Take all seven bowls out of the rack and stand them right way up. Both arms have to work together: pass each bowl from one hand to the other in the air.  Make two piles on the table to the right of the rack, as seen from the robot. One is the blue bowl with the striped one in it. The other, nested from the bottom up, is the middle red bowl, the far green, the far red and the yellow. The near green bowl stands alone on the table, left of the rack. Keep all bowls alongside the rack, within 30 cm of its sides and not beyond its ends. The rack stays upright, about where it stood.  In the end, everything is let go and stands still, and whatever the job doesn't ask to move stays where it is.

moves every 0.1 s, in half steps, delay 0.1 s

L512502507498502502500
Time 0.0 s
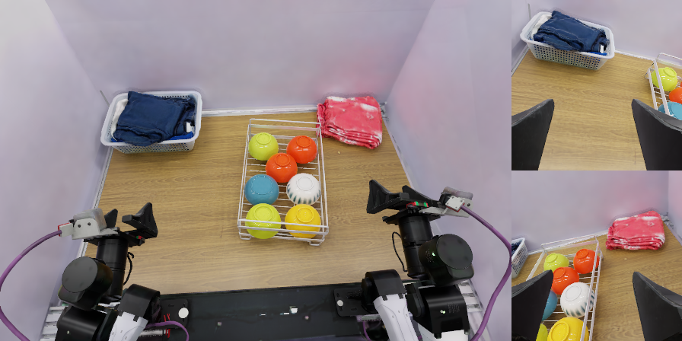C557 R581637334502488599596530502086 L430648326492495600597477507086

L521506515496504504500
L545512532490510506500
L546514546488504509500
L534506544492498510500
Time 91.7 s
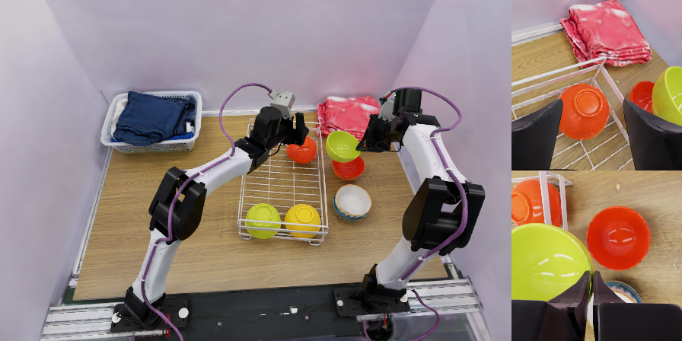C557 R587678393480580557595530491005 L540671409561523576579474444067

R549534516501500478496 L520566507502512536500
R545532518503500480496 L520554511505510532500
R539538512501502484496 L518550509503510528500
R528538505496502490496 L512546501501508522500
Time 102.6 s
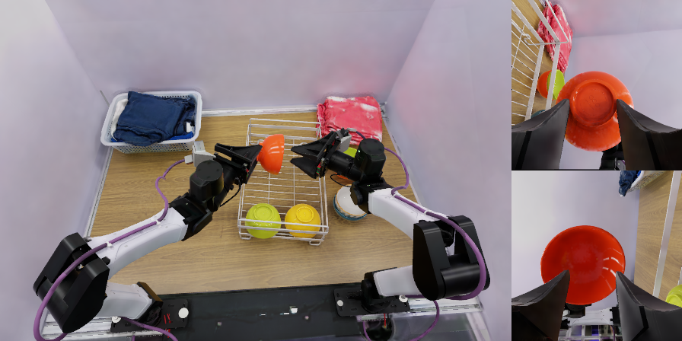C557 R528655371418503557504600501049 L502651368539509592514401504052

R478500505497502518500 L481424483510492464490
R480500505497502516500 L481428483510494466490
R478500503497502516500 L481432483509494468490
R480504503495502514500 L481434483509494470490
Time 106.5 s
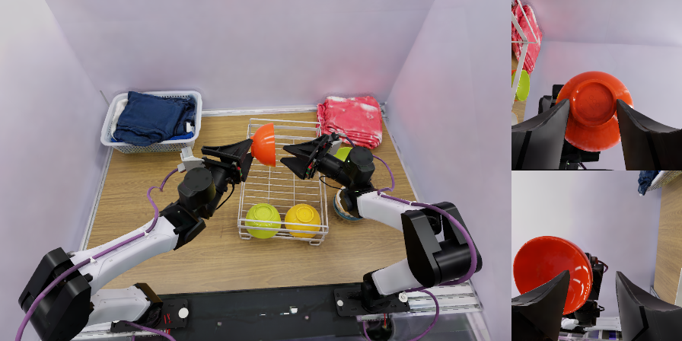C557 R522656371418495557493600498049 L498641364535499594494400501052

R471490487
R482488493
R488486495506504500500
R488484495506504500500
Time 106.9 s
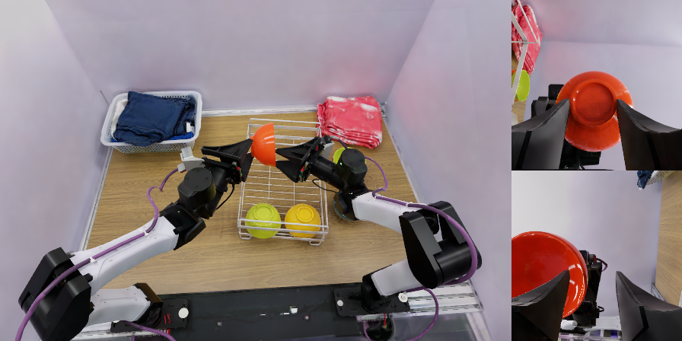C557 R518656369418496557493600496049 L498641364535499594494400501052

R486482491508502500500
R484482489508502500500
R488480491508502500500
R490480494508502500500
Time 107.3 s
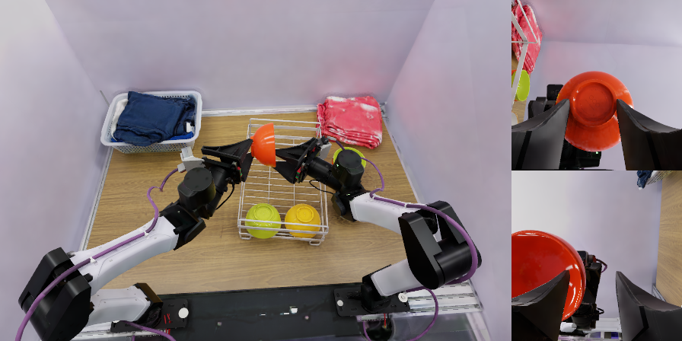C557 R515657369418496557493600496049 L498641364535499594494400501052

R492480494508502500500
R496478496508502500500
R498478496510502500500
R500478496510502500500
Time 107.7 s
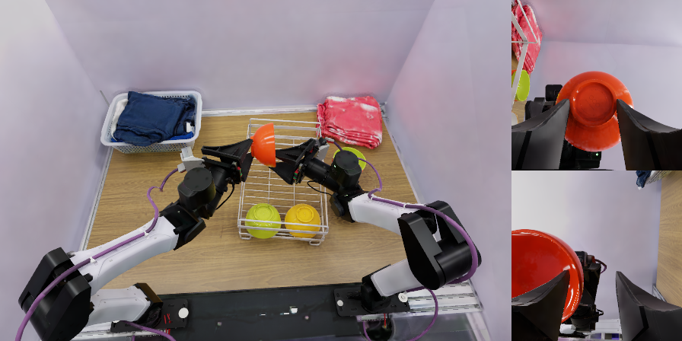C557 R514657368418497557493600495049 L498641364535499594494400501052

R500476496510500500500
R500476494510500500500
R500476494510500500500
R498482496508500500500
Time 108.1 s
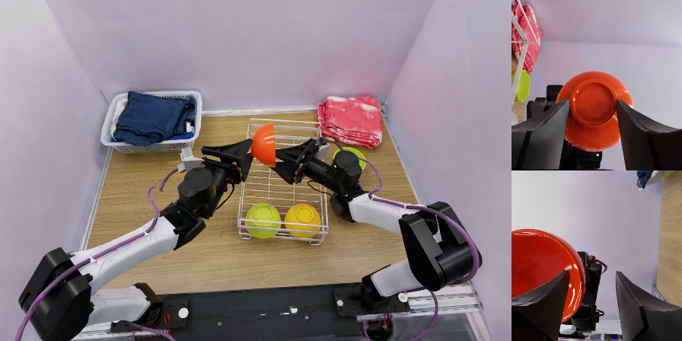C557 R514656368418496558493600496050 L498641364535499594494400501052

R498490500
hold
hold
hold
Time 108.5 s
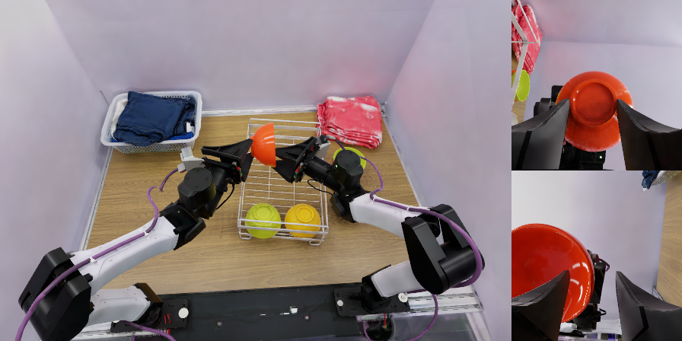C557 R514654368418494557493600500050 L498641364535499594494400501052

hold
R500502502500500500460
R500502502500500500460
R500502502500500500462
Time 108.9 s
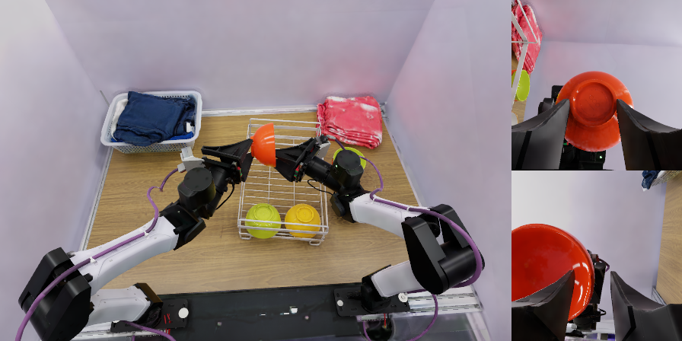C557 R514654368418494557493600500025 L498641364535499594494400501052

R500502500500500500489
hold
hold
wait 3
L500500500500500500516
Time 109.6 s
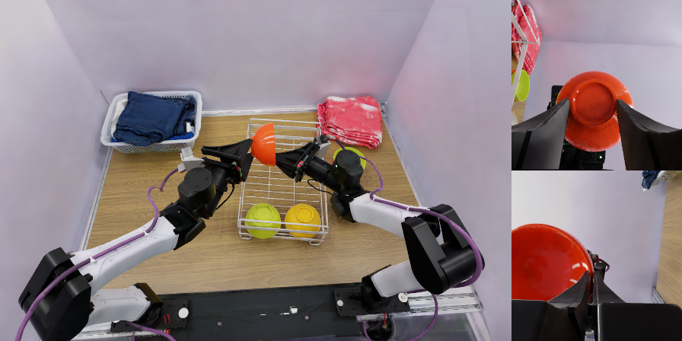C557 R514654368418494557493600500005 L498641364535499594493400501052

L500502500500500500516
L500502500500500500515
hold
hold
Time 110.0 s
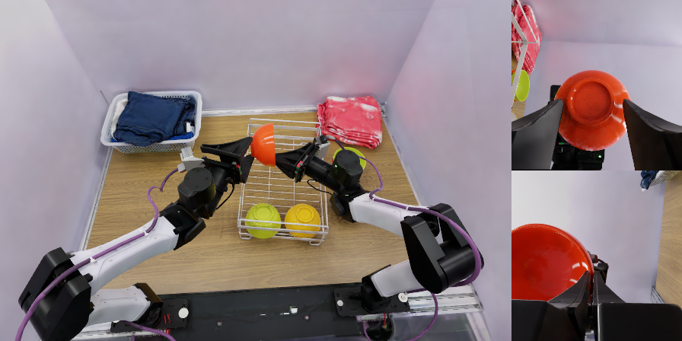C557 R514654368418495557493600499005 L498641364535499594493400501066

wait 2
R504498500500500498496 L494502500
R508498500 L488504499
R522498503500500490496 L478506499502502502500
R532500503499500484496 L470508497504504504500
R552498510499502476496 L464514492510510508500
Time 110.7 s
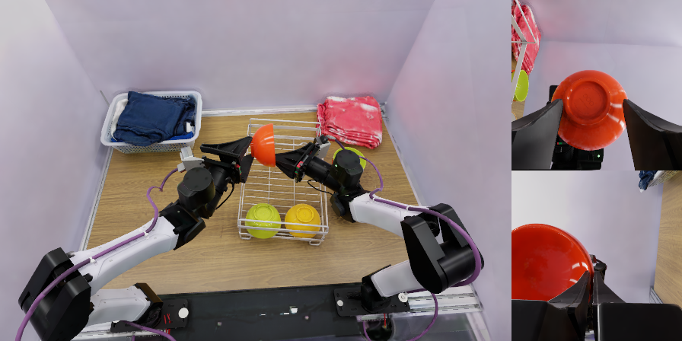C557 R515655368419496558495600499005 L498641365535498594493400501066

R562498511497500468496 L467516486517516513500
R566500511498498464496 L489526479525526521500
R566508507494496462496 L509530474531534525500
R564520503492494460496 L529532471537540530500
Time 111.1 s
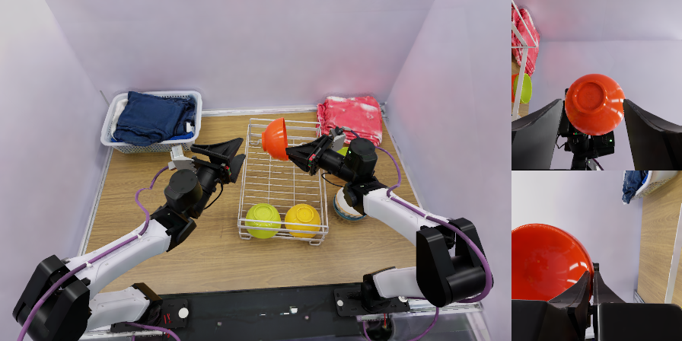C557 R525653373422506562508600501005 L492642364540493592496400494066

R564528501488492457496 L541536470539542530500
R564530501488492457496 L549542470541544532500
R564526499490492459496 L550540468543544532500
R564530499488492459496 L548534466545542530500
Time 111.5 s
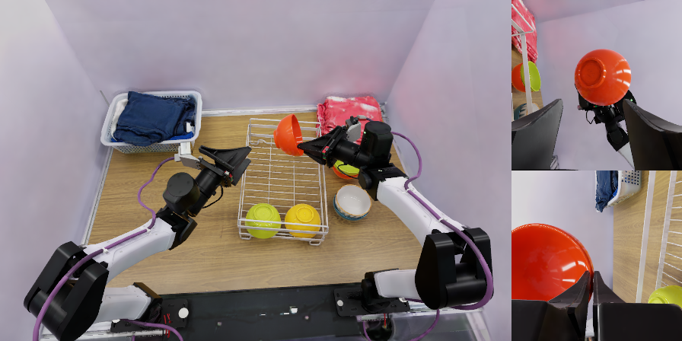C557 R537653377426523564530595500005 L499646362559485579506403477066

R562536499486492461496 L546532464545542530500
R562542501484492461496 L546530464545542530500
R564542499484492461496 L544530466547542530500
R564540499486494461496 L543526470549542528500
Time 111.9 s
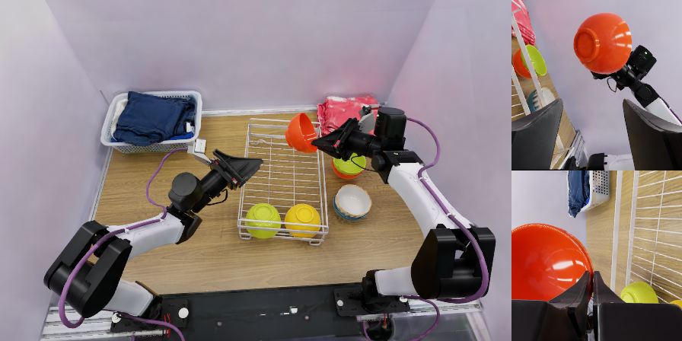C557 R546655381432536564546589499005 L505652359574482565511408462066

R566536501486494461496 L545516474551542526500
R568536501488496461496 L543512474551542524500
R570536503486498461496 L541514474551540524500
R570538501486498461496 L539520474549540526500
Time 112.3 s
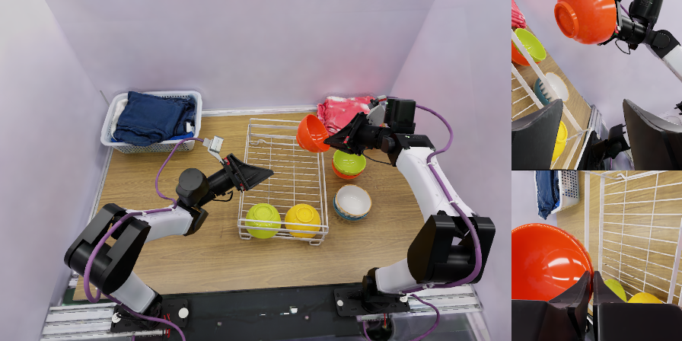C557 R556658384440550563563578498005 L513656356587481546512419443066

R570536503486498463496 L539528476547540528500
R570536503488498463496 L539532476547540528500
R570536503488500463496 L541540476545540528500
R570536503488500463496 L541550476541540532500
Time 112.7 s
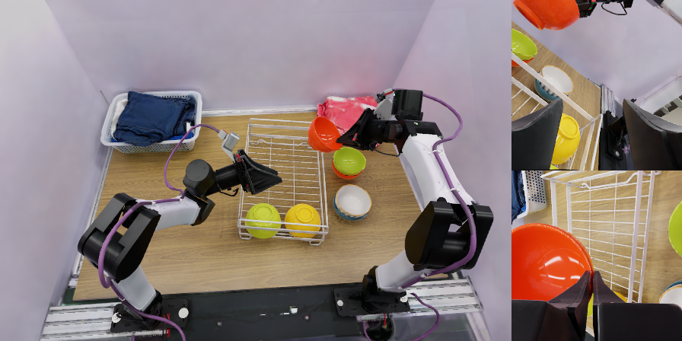C557 R567662388451562562576564496005 L519657353595482525507435424066

R570534503488500463496 L541556476537540532500
R570534505488500463496 L541558472536540534500
R570536505488502461496 L541562472534540534500
R570538505490502461496 L539566472534540534500
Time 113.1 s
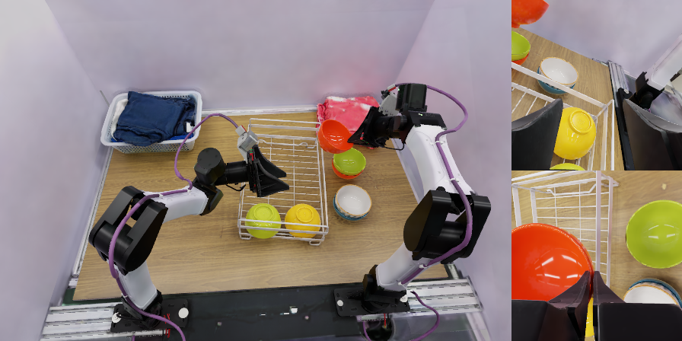C557 R577666392465571562587549494005 L525660351599490505500453412066

R570538505490502461496 L537570472532540534500
R572542507490502463496 L533574472532542536500
R574544511490502463496 L531576469530542535500
R572554511492502468496 L527578469530542535500
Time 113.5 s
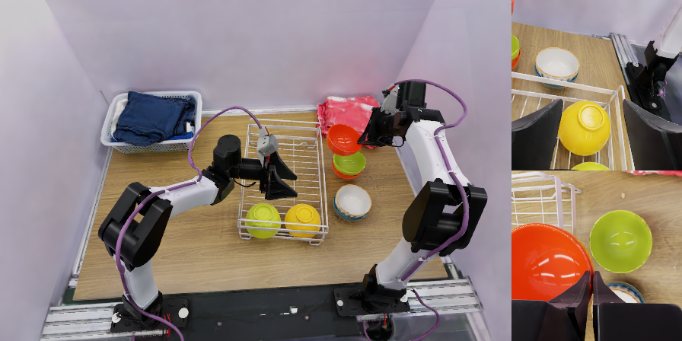C557 R587672395481578560595529492005 L533665349599506485487474404066

R568558511493502472496 L522580465526540535500
R550542508497502480496 L508572466517532531500
R540546506497500486496 L504572462515532531500
R530552501494500492496 L500568462515532529500
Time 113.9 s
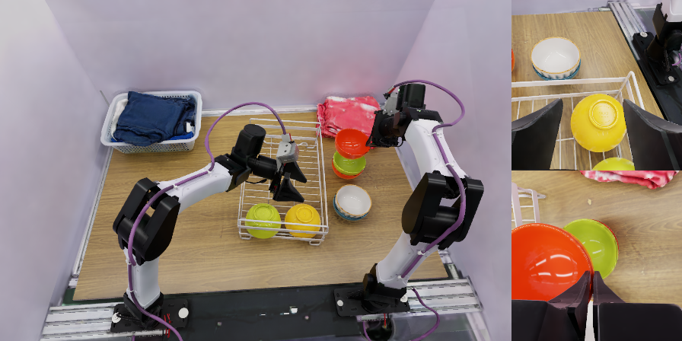C557 R595677398492580560598516491005 L538672348594522474476487404066

R524552497494500496496 L502558466513530525500
R520548495492502498496 L500558462511528525500
R512538493494502500496 L496556464509526524500
R508528492 L495552470509522524500
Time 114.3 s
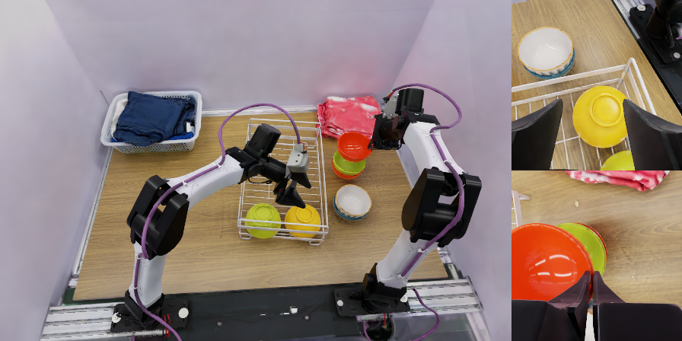C557 R598682399495580559599513491005 L541677345588533465464496407066

R506526490 L493544472507520520500
R505524488494500504496 L489542471505518520500
R505522488494500504496 L489538473505518518500
R503522486492500504496 L493536474505516518500
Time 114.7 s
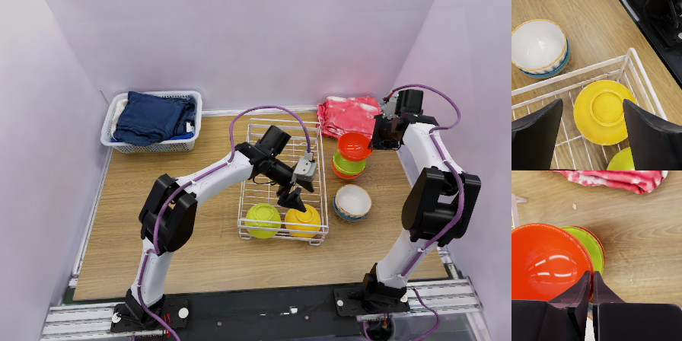C557 R598683400495580560599513492005 L543680344583540462458500409066

R501522486492500504496 L491532474501514516500
R501522486492500504496 L489528473497512516500
R501520486492500504496 L489524477495510514500
R499516488494500504496 L487520481493508512500
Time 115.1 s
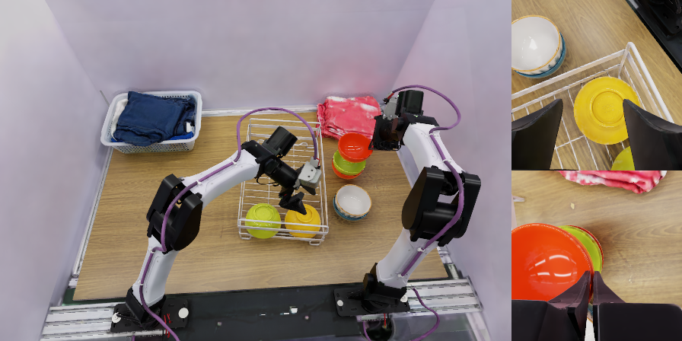C557 R599684399495580559599513491005 L544683343579546460453504412066

R496508490 L487518479492506510500
R494504492 L487516477492506508500
R494500496 L489514479490504508500
R496498496 L489514479490504508500
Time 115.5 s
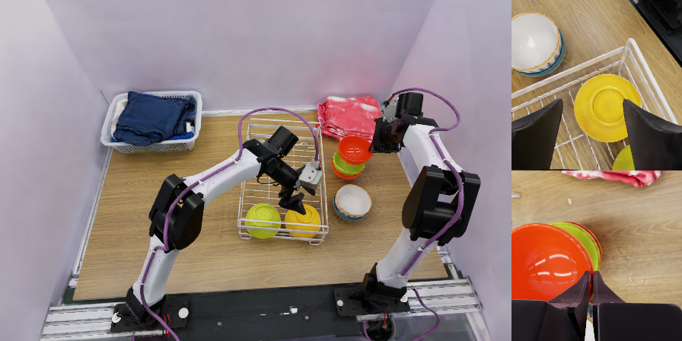C557 R599686398494581558599513491005 L543683343578548460452504412066

R498498498 L489512479490504508500
R498498498 L491512482490504506500
L493508486492504504500
L496502490
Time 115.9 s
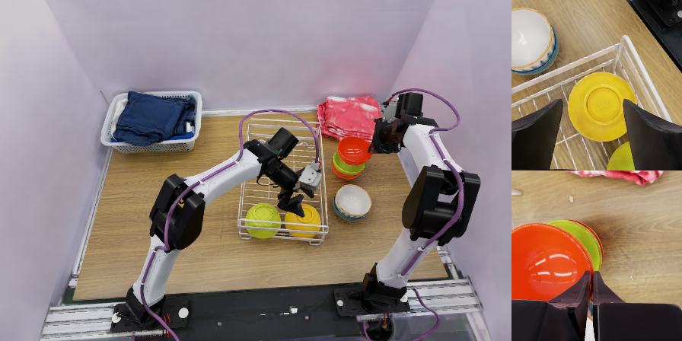C557 R599686398494582557599514491005 L542685342576549458451500413066

R500496500 L498496494
R500496500 L502492496
R500496502 L502492498
R500496502 L502492498
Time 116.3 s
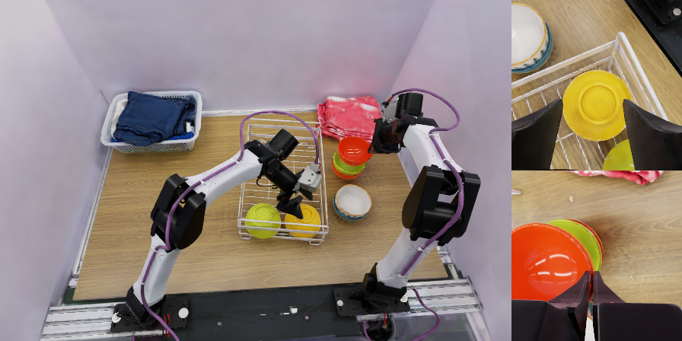C557 R599686398494582557599514491005 L542686341575549456451498413066

R500496500 L502494500
L502496500
L502496502
hold
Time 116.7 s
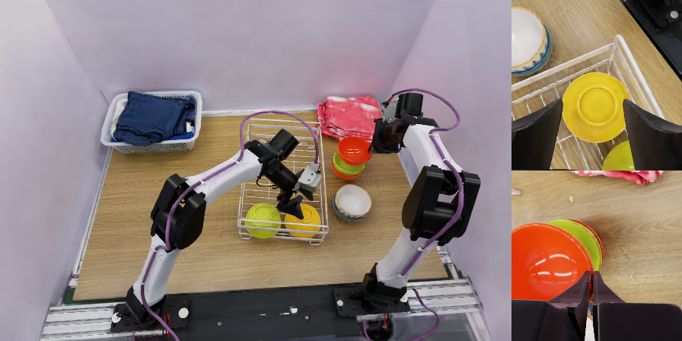C557 R599686398494582557599514491005 L542685341575548456450498413066

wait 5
R500496502
hold
hold
R500504502 L498504500
R500510502 L496508498
R500526504 L492520496502498498500
R500542504 L488532491
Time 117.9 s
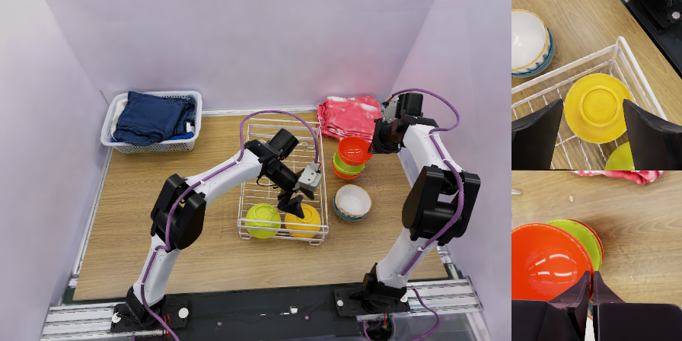C557 R598687397494582557599514491005 L543685341576548456450501413066

R500536508 L487532487
R501534512 L488518491
R501530518506500498496 L494504496
R503536516 L492506494
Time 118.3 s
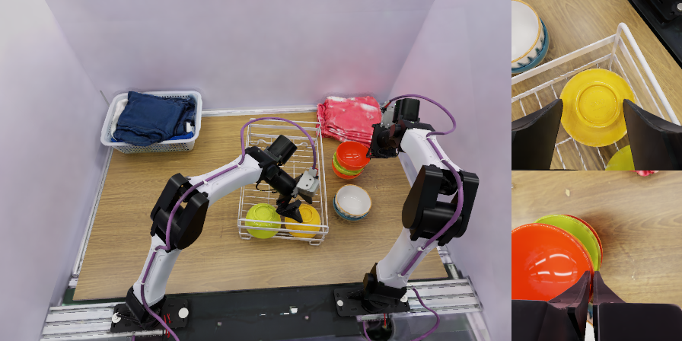C557 R598691397493583556599514491005 L542691341576548456450500413066

R501538514 L490508490
R503534514 L488506489
R501532514 L488506489
R501536512 L488506491
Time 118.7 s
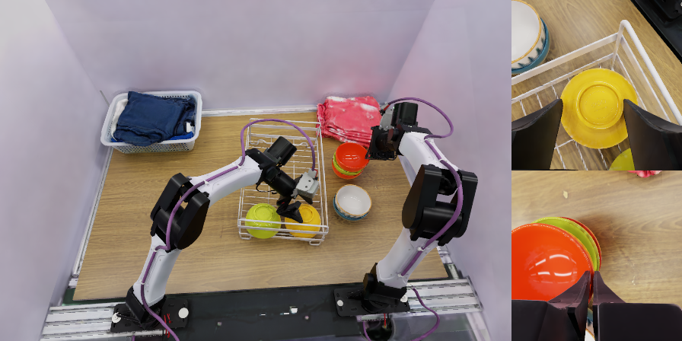C557 R598693397494582558599514491005 L542692341577547456450501413066

R502540510 L486508491
R502538510 L486508491
R502534510 L486508491
R502532508 L486508491
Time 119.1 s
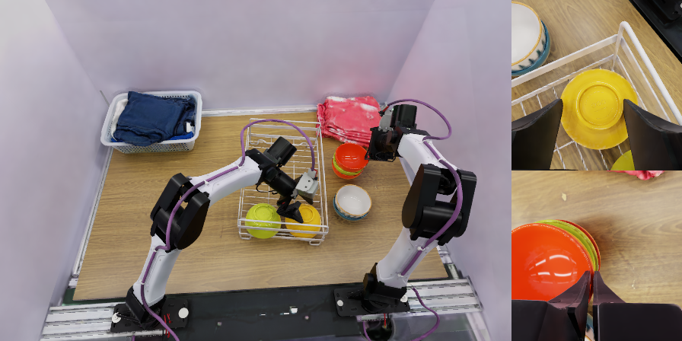C557 R599695398494581558599514491005 L543692341577546456450502414066

R502530506 L484510491
R502528506 L484510491
R500528506 L486508493
R500528506 L492502498
